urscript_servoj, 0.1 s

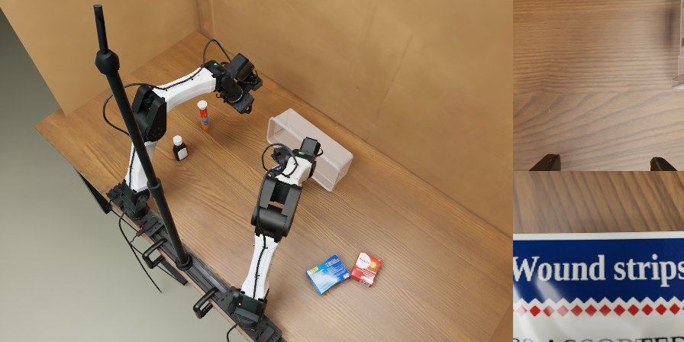R joints 21 123 89 -41 -23 -49, 412 -26 55, 11 46 -88, 96 -28 -3, 69. L joints -3 115 103 -54 0 -2, 483 221 170, 41 -2 -91, -5 -100 0, 39. Camera -205 -472 1302, 39 36 -85, 68 -74 0
servoj([0.3620, 2.1489, 1.5494, -0.7158, -0.3999, -0.8582]) # right
rq_move(73) # right
servoj([-0.0590, 2.0007, 1.7920, -0.9375, -0.0074, -0.0294]) # left
rq_move(152) # left

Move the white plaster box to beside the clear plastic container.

servoj([0.4496, 2.2457, 1.8118, -0.8755, -0.4166, -0.9149]) # right
rq_move(88) # right
rq_move(149) # left
